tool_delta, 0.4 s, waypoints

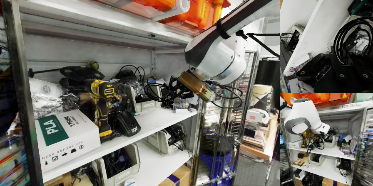R 156 147 643, -45 71 54, -80 -59 10, 25. Camera 286, 1 21 98, 100 -3 0

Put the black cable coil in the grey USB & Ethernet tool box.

R446572579498494497475
